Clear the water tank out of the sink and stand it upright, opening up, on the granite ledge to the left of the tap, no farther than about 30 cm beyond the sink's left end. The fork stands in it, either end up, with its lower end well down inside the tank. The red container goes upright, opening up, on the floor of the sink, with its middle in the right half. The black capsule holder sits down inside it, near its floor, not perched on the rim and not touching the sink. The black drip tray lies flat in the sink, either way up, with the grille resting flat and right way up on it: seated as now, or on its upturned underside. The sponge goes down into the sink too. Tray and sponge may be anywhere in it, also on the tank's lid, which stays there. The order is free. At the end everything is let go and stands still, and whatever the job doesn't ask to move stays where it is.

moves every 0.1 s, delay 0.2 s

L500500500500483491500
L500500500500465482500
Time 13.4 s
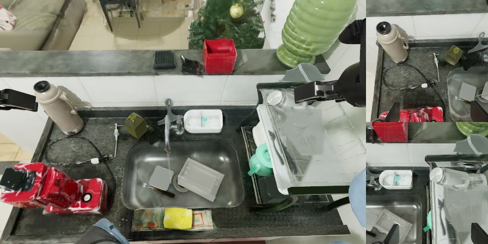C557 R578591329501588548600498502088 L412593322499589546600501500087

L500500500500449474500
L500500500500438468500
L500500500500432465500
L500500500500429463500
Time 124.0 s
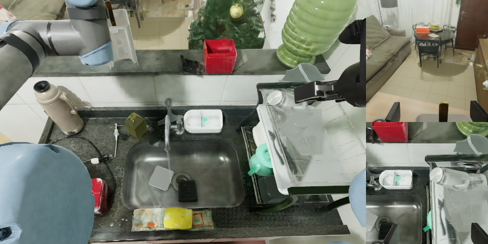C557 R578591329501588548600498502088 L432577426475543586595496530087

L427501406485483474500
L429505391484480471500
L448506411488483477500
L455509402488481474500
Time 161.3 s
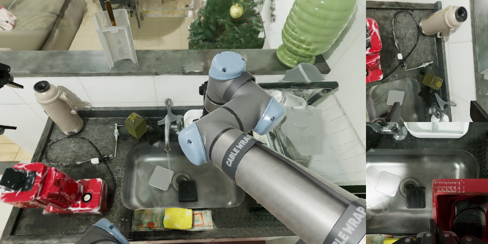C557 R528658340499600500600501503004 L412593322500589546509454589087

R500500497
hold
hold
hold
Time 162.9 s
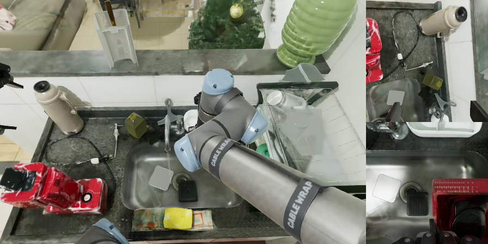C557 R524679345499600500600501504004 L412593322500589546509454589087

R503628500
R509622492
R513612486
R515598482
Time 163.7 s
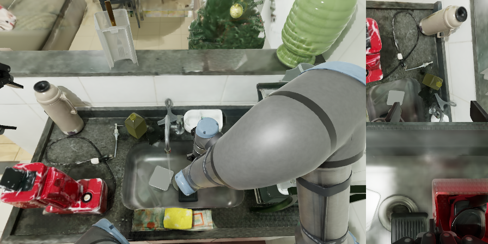C557 R525731344500600500600500503004 L412593322500589546509454589087

R505512496
R503506498
R503503498
R502502499
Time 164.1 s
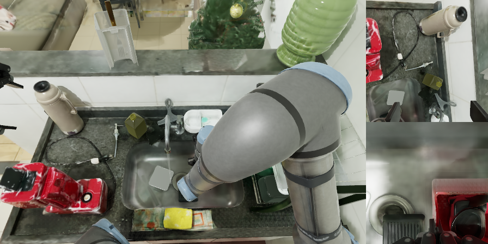C557 R526736342500600500600500503004 L412593322500589546509454589087

R502502499
hold
hold
hold
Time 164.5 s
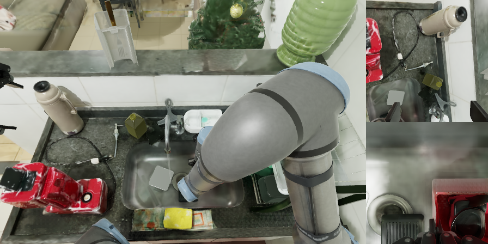C557 R527737342500600500600500503004 L412593322500589546509454589087

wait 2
R499503500
R499506500
R499509500
R499510501
R499509501
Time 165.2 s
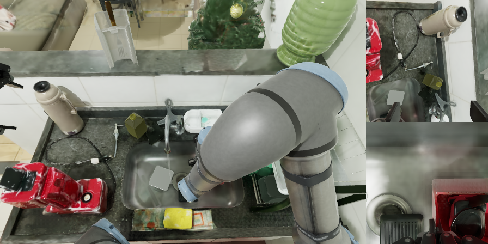C557 R527738342500600500600500503004 L412593322500589546509454589087

R499508501
R499508501
R499508501
R499508500
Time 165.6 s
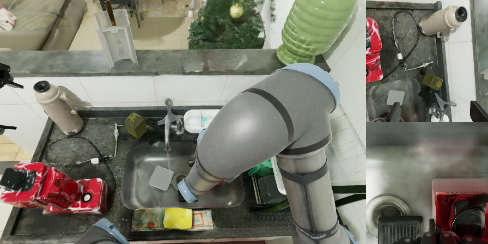C557 R527740342500600500600500503004 L412593322500589546509454589087

R499507500
R500507500
R499506500
R499505501
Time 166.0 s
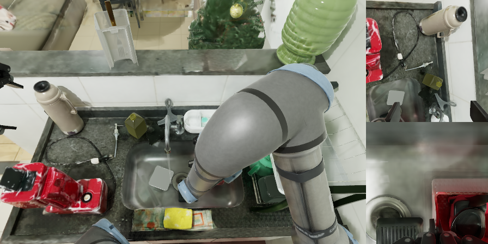C557 R527742342500600500600500503004 L412593322500589546509454589087

R499505501
R499504501
R499504501
R499504501
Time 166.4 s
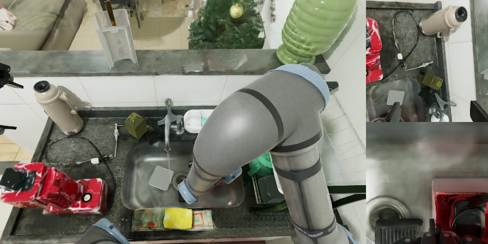C557 R527743342500600500600500503004 L412593322500589546509454589087

R499504500
R499504500
R500504500
R499504500
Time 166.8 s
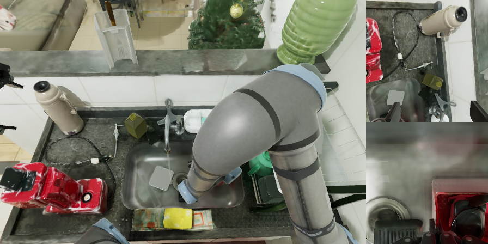C557 R527744342500600500600500503004 L412593322500589546509454589087

R499504501
R499504501
R499503501
R499502500
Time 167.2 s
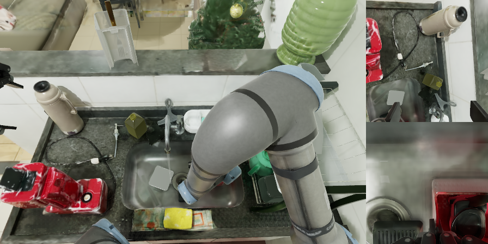C557 R527745342500600500600500503004 L412593322500589546509454589087

hold
hold
hold
R500501500500500500531
R500501500500500500531
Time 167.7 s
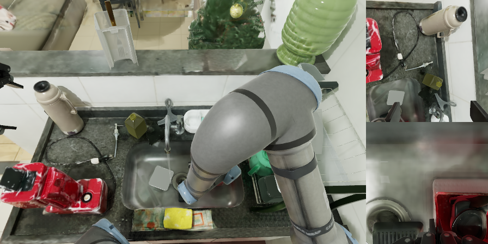C557 R527745342500600500600500503004 L412593322500589546509454589087

R500501500500500500531
R500501500500500500531
R500500500500500500523
R500500500500500500509
